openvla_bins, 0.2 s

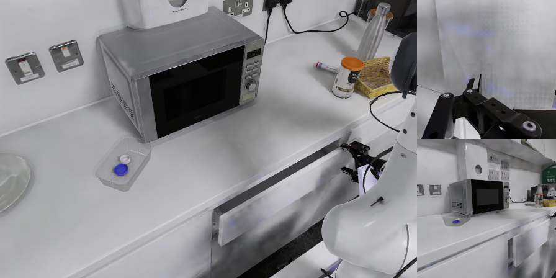R 464 64 1124, -49 -25 83, -23 -89 -40, 88. Camera 741, 0 -70 -71

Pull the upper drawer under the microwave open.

138 138 114 106 138 117 255
